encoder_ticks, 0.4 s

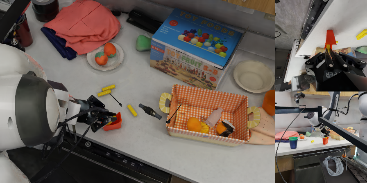R joints 56 12 -10 -146 -78 129 151, 414 201 84, 63 -47 -62, 60 80 0, 12. Camera 66 -216 1060, 42 36 -84, 66 -76 0
2682,2179,1933,391,1160,3521,3761,12

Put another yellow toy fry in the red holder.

2669,2201,1931,405,1152,3548,3767,27
